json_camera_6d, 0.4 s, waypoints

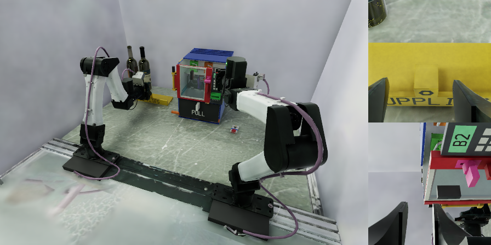R 141 -201 810, 10 -52 85, 6 86 52, 18. L -230 -186 1201, 33 -50 80, 94 20 -26, 54. Camera 627, 0 -82 -58
{"right": {"position": [0.141, -0.201, 0.810], "rotation": [0.994, 0.004, -0.113, 0.055, 0.855, 0.515], "gripper": 0.018}, "left": {"position": [-0.230, -0.186, 1.201], "rotation": [0.029, -0.843, -0.537, 0.944, 0.199, -0.261], "gripper": 0.054}}

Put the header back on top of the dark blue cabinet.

{"right": {"position": [0.141, -0.201, 0.810], "rotation": [0.993, 0.005, -0.114, 0.055, 0.855, 0.516], "gripper": 0.017}, "left": {"position": [-0.223, -0.178, 1.227], "rotation": [0.022, -0.856, -0.516, 0.944, 0.187, -0.270], "gripper": 0.046}}
